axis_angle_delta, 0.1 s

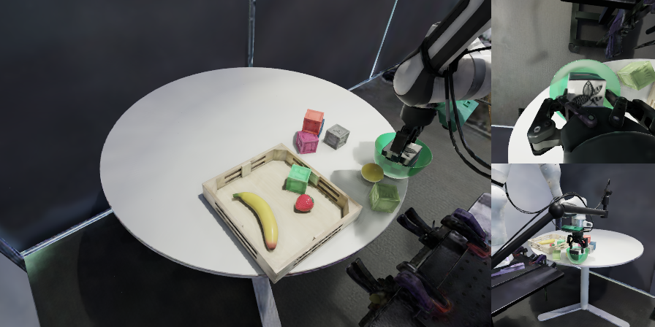R 405 -222 72, -11 -1 -99, -10 99 0, 88. Camera 222 490 608, 56 -44 -71, -61 -79 1

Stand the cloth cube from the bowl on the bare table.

position: 0.1 -0.2 -0.8; rotation: -0.30 0.56 0.77 0.6
